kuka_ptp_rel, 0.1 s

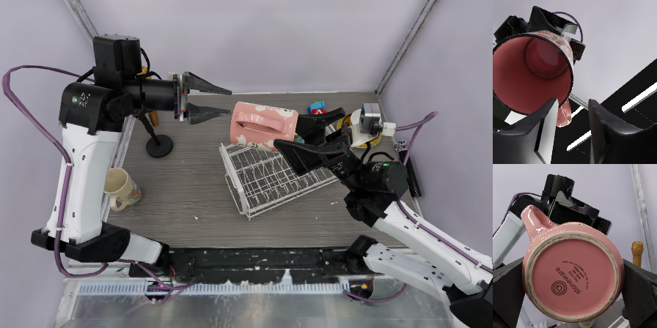R joints 42 51 42 48 -16 33, 181 -53 471, 37 70 61, 93 -24 -28, 86. L joints -17 85 119 -65 59 -97, 219 65 509, 16 -95 -26, 60 -12 79, 33. Camera -113 16 856, 49 2 -87, -1 -100 -2

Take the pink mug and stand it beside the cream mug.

R: PTP_REL {A1 -0.20, A2 0.05, A3 0.01, A4 0.07, A5 -0.15, A6 0.13}
R: GRIP(60.3)
L: GRIP(34.3)
